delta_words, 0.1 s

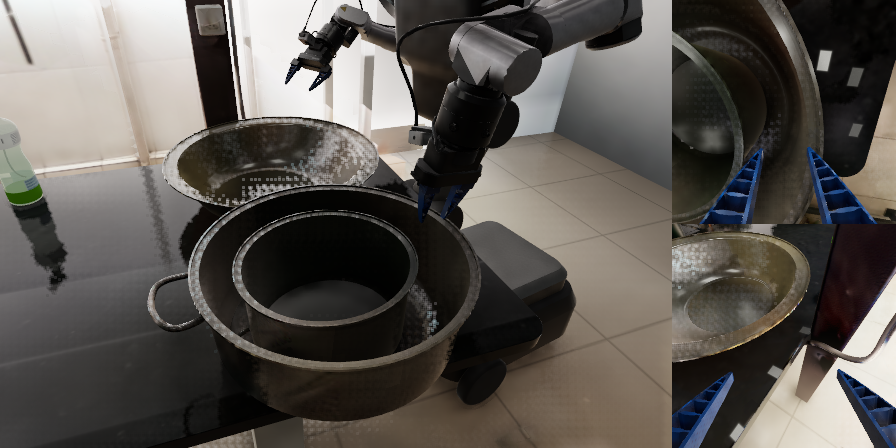R -118 417 1489, -51 59 -63, -79 -2 62, 101. L 177 412 670, -17 98 10, 89 11 43, 43. Camera 613, 0 54 84, 100 -1 0

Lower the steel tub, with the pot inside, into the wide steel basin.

L right 20 down 1 away 28 tipaway 2 ccw 5 tipright 2 open 7
